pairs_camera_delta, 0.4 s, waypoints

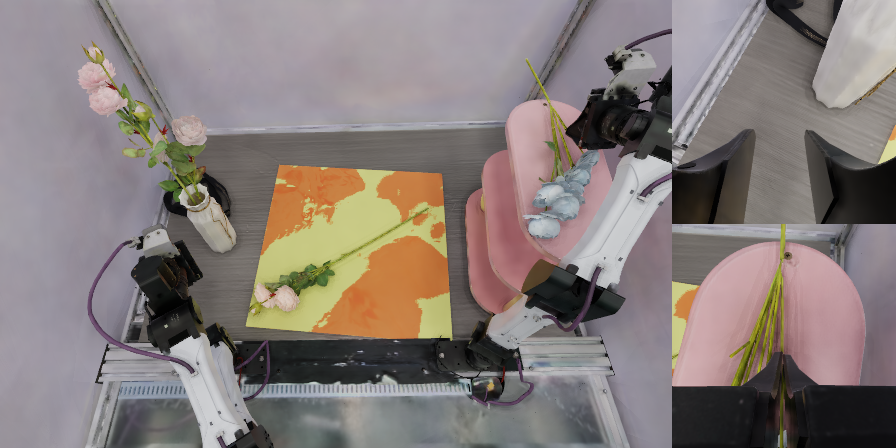R 464 -186 719, -6 -48 87, 100 -8 2, 1. L -370 90 861, -38 -49 79, 90 -39 19, 40. Camera 955, -3 -49 -87

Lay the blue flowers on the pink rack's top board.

R: position x=-2 y=-1 z=-4 rotation rx=+1.0 ry=-0.2 rz=-0.1 grip=-1 | L: position x=+0 y=+0 z=+0 rotation rx=+0.1 ry=+0.0 rz=+0.0 grip=+1
